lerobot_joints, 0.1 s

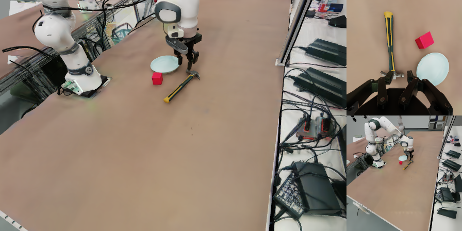R joints 28 22 -5 -119 11 135 120, 504 242 82, -15 6 -99, -96 24 16, 42. Camera 848 -537 646, -34 57 -75, 91 41 -11
{"j1.pos": 27.8, "j2.pos": 21.7, "j3.pos": -4.6, "j4.pos": -119.1, "j5.pos": 11.5, "j6.pos": 134.6, "j7.pos": 120.0, "grip.pos": 66}

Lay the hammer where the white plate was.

{"j1.pos": 29.8, "j2.pos": 21.2, "j3.pos": -6.7, "j4.pos": -121.0, "j5.pos": 6.7, "j6.pos": 140.0, "j7.pos": 123.0, "grip.pos": 79}
